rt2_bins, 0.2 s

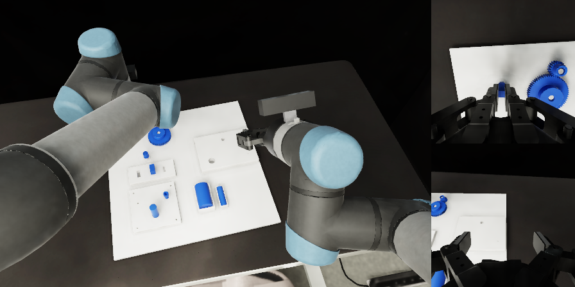R 563 -154 182, 70 10 -70, 14 -99 0, 85. L 702 167 38, 0 0 -100, 7 -100 0, 9. Camera 144 -13 756, 57 -4 -82, -9 -100 -1

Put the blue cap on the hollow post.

0 128 128 128 128 128 128 0 128 127 143 128 128 128 255
